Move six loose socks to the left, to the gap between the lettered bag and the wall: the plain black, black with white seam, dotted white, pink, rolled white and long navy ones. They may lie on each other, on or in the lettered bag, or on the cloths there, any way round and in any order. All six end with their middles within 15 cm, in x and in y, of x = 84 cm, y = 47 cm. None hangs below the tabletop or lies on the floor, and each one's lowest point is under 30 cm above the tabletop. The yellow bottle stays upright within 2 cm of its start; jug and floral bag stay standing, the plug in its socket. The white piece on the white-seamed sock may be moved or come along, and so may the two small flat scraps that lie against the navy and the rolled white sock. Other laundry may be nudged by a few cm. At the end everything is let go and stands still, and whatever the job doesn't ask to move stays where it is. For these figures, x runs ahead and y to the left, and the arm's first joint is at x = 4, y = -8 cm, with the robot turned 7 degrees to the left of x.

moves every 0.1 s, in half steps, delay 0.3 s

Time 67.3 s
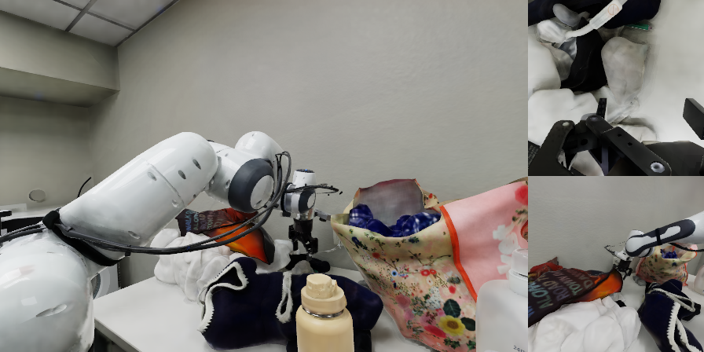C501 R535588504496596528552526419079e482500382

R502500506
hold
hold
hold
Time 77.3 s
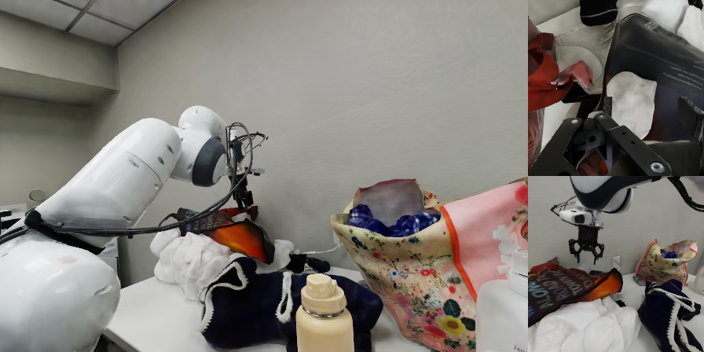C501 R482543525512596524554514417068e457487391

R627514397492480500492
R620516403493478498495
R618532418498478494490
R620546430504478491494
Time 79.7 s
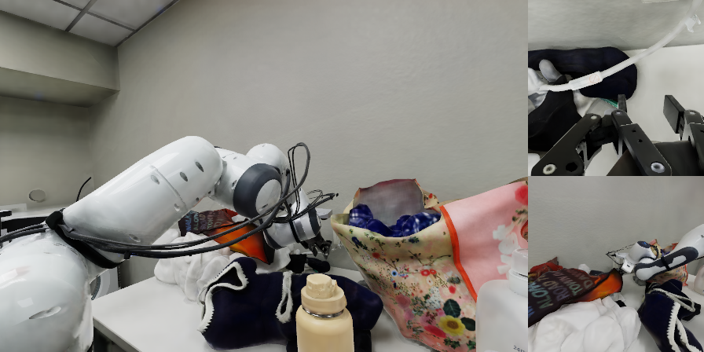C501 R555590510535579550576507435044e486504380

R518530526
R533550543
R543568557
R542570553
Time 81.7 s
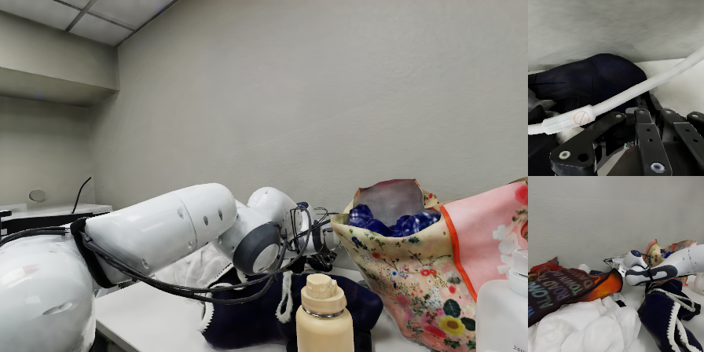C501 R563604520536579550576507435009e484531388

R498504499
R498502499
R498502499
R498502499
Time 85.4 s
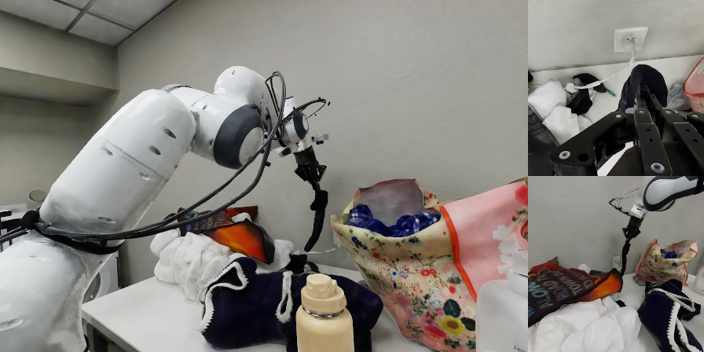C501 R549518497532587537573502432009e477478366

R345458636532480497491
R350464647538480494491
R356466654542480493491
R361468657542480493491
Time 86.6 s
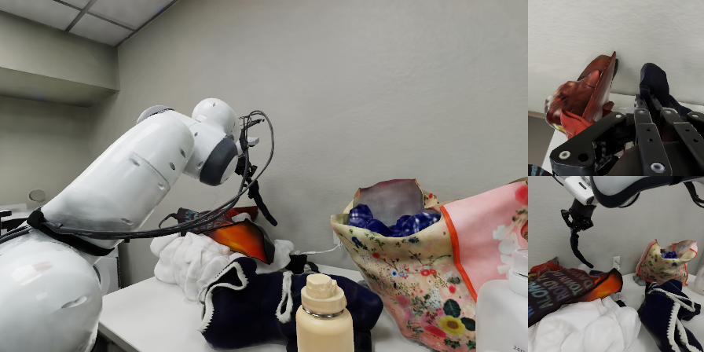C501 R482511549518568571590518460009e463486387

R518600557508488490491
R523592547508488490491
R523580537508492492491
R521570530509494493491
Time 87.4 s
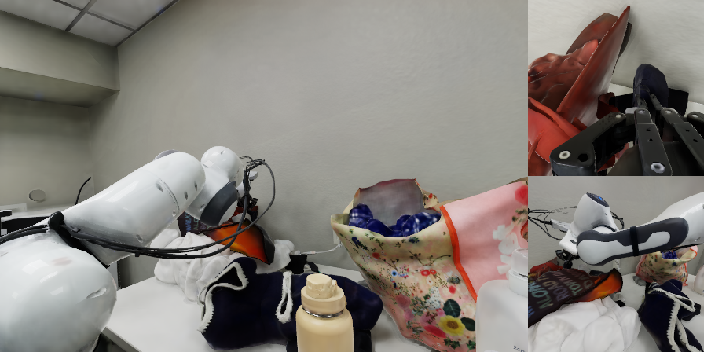C501 R481550561516570570594511467009e461508399

R505490526513496496491
R501470525513496496491
R501458525513494496526
R498458523513494496526
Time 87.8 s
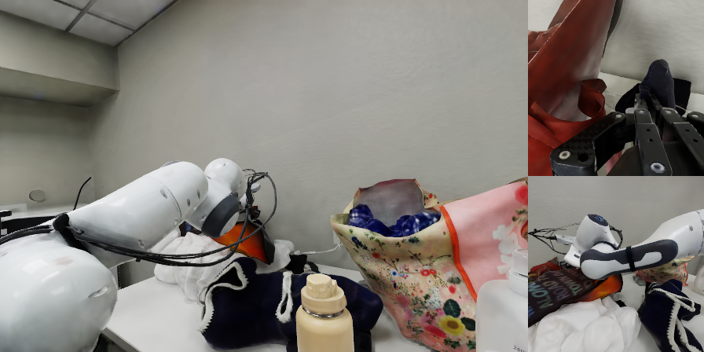C501 R484562561517571568594510466009e461514401

R498458521513494496525
R498458521513496496515
R498466517510496497506
R499478511506498498500
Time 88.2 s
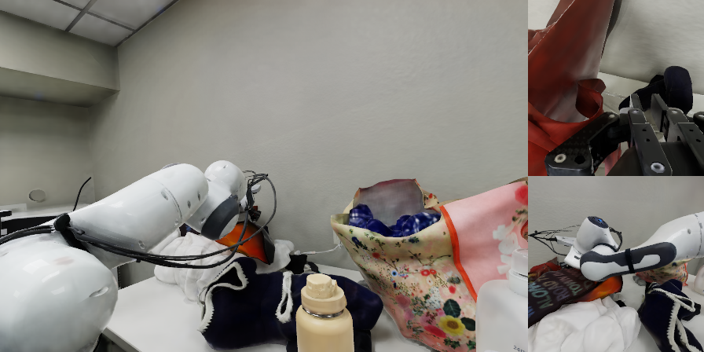C501 R484562561517570569594510467023e461515401

R500490506
hold
hold
hold
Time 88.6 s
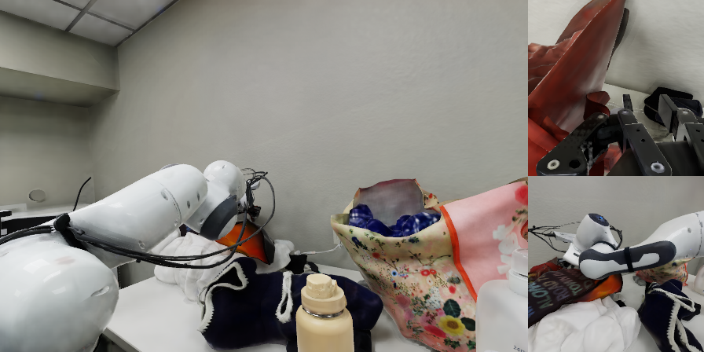C501 R484558564517567572594510469034e460515402

hold
hold
hold
hold
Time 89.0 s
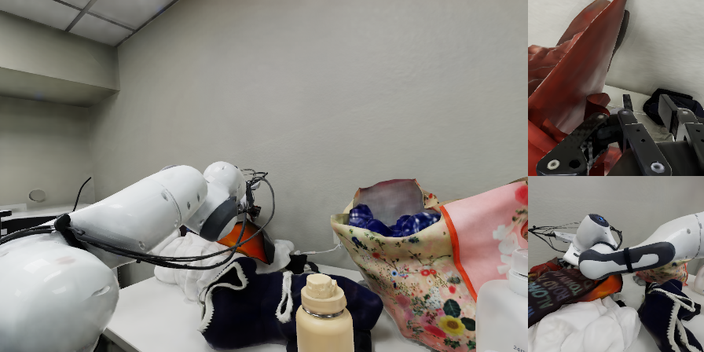C501 R484558564517567573594510469034e460516402

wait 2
R498482486
R494462472
R491426436494500500500
R487398400488502501500
R489388356471502506500
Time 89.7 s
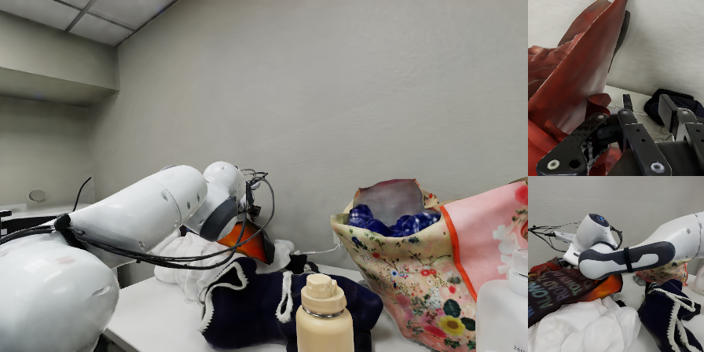C501 R483557564516566573594511469034e461514401

R487394319453502509500
R483408295440502508500
R479420288436498507500
R476438307439498504500
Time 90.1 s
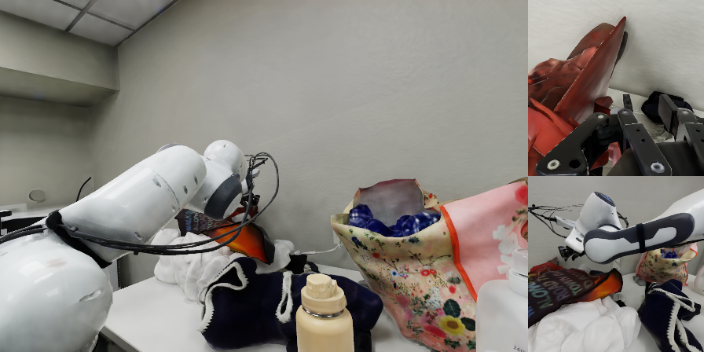C501 R483542557515569571594512468034e464501394

R480452331447498502500
R485470371459498501500e502452448
R489482401469498500500e510472462
R495498435479496500500
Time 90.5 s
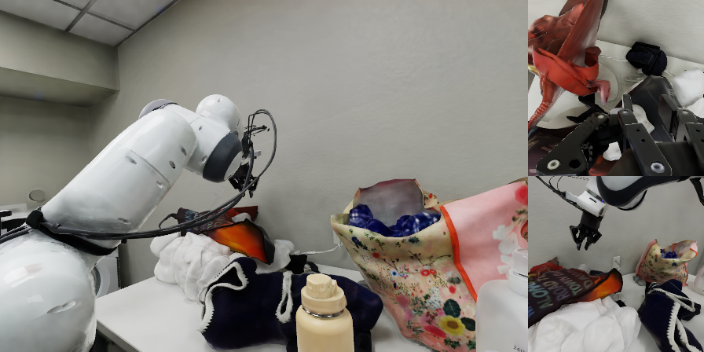C501 R483526532510586549593509465034e466482381

R501504458489498497500
R503506472493498496500
R500508477495498495500
R500506479495498495500
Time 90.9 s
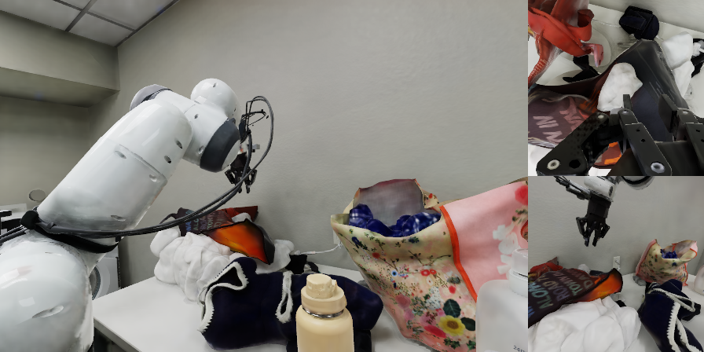C501 R481521520507593537593507464034e466477377

R500506479495498495500
R502504483495500495500
R503502487
R502500493
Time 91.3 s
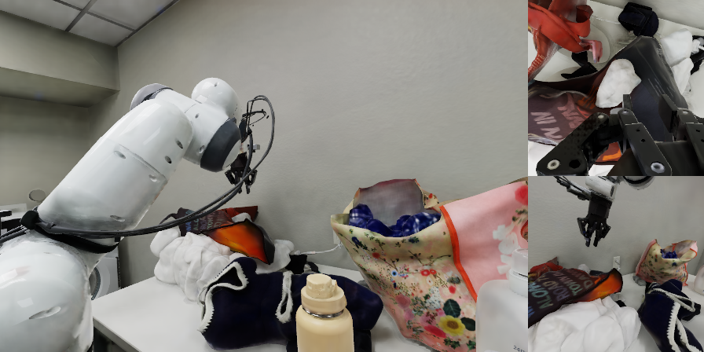C501 R481522518507593536593506465034e466477376

hold
hold
hold
hold
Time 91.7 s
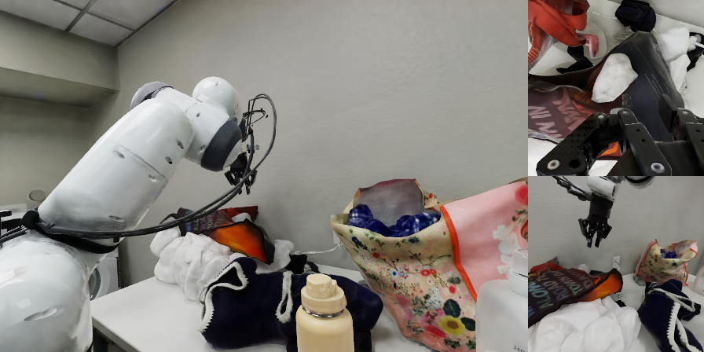C501 R481523517509594534594504465034e467477376

hold
hold
hold
hold
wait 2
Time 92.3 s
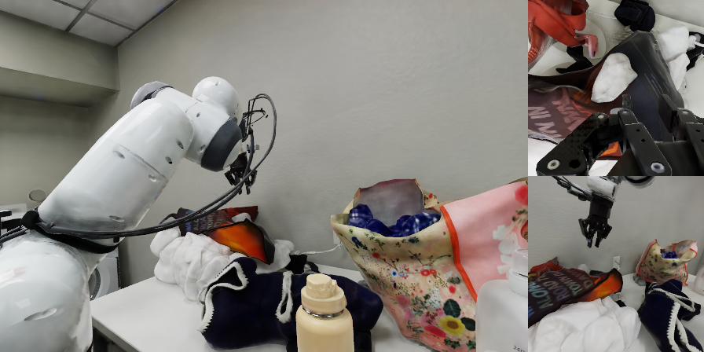C501 R481523517509594534593504465034e467477375

hold
hold
hold
hold
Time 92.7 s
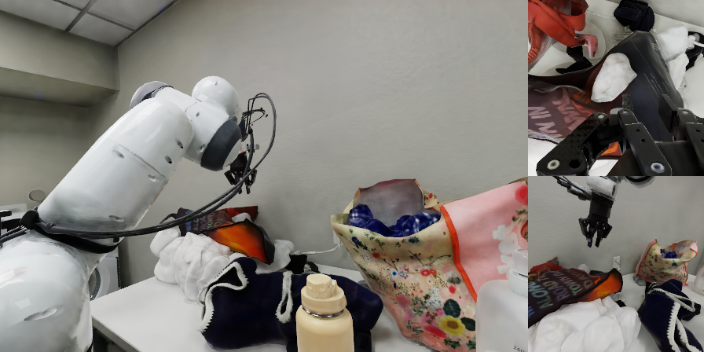C501 R481522517509594534593504464034e467477375

done
